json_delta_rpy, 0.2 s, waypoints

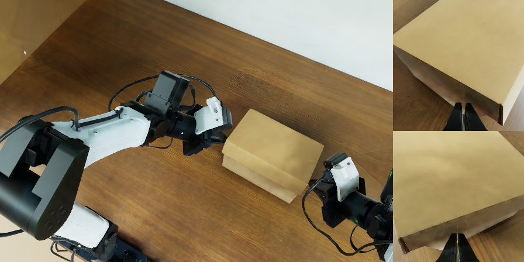R 335 -97 108, 32 72 -61, 88 -46 -8, 3. L 333 131 114, 42 -69 -59, -84 -55 4, 4. Camera 1 10 811, 41 23 -88, 49 -87 0

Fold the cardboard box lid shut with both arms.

{"right": {"position": {"x": -1.1, "y": 2.8, "z": -33.5}, "rotation": {"roll": 0.8, "pitch": 6.6, "yaw": 1.0}}, "left": {"position": {"x": -9.3, "y": -8.3, "z": -39.7}, "rotation": {"roll": -1.5, "pitch": 7.8, "yaw": -1.6}}}
